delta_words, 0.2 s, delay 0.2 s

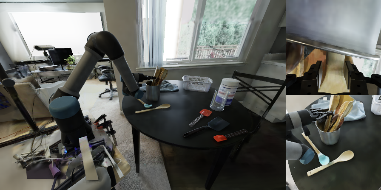R 88 302 927, 92 16 36, -40 26 88, 29. Camera 496, -1 46 89, 100 3 0

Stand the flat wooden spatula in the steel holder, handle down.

R down 1 near 1 tipaway 0 close 24
